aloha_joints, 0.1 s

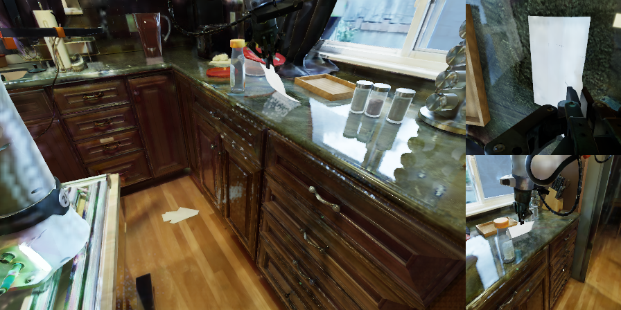R joints 23 20 4 -97 -11 130 -53, 645 301 121, 23 -1 -97, -97 7 -23, 9. Camera 247 -413 293, 28 78 -55, 94 -35 -2
[0.402, 0.355, 0.074, -1.688, -0.192, 2.275, -0.932, 0.10]

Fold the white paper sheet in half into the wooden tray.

[0.427, 0.366, 0.035, -1.586, -0.291, 2.311, -0.874, 0.01]
